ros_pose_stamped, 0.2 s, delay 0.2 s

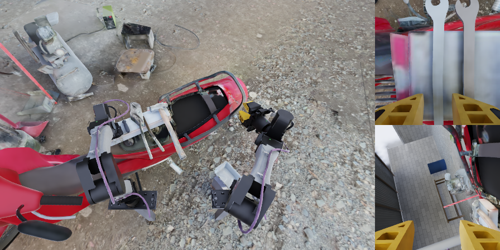R 316 -258 863, 86 48 -16, -26 15 -95, 38. L 282 346 711, 38 25 -89, 46 -89 -5, 22. Camera -190 -12 1544, 53 -1 -85, -1 -100 0
right_pose: {position: {x: 0.3162, y: -0.2579, z: 0.8631}, orientation: {x: -0.602, y: 0.466, z: -0.252, w: 0.597}}
right_gripper: {position: 0.0379}
left_pose: {position: {x: 0.2820, y: 0.3462, z: 0.7110}, orientation: {x: -0.947, y: -0.224, z: -0.218, w: 0.079}}
left_gripper: {position: 0.0217}

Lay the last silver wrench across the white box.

right_pose: {position: {x: 0.3160, y: -0.2577, z: 0.8631}, orientation: {x: -0.602, y: 0.466, z: -0.252, w: 0.597}}
right_gripper: {position: 0.0382}
left_pose: {position: {x: 0.2831, y: 0.3459, z: 0.7406}, orientation: {x: -0.947, y: -0.224, z: -0.218, w: 0.079}}
left_gripper: {position: 0.0225}
